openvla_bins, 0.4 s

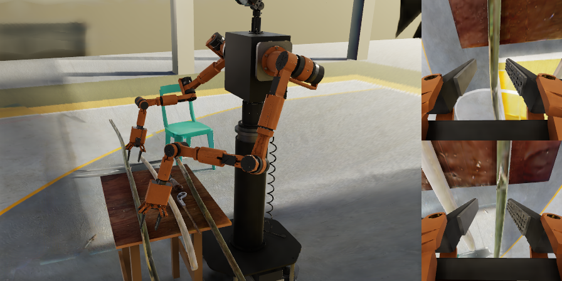R -442 109 2182, -23 94 27, -93 -14 -33, 52. L -243 337 1494, -29 92 25, 92 20 34, 51. Base. Camera 911, 0 -94 -34

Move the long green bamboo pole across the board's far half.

116 118 141 129 128 128 185 128 128 128 128 128 128 186 128 128 128
